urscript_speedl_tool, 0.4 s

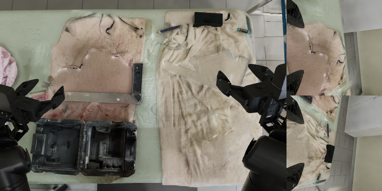R 261 599 189, -17 63 76, 98 1 22, 88. L -343 710 175, 22 60 77, 96 -2 -26, 92. Camera 853, -2 98 17, 100 2 0

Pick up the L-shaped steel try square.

speedl(in_tool([-0.037, -0.121, 0.067, -0.08, -0.12, 0.08]), a=5) # right
rq_move(18) # right
speedl(in_tool([0.000, 0.000, 0.000, 0.00, 0.00, 0.00]), a=5) # left
rq_move(0) # left
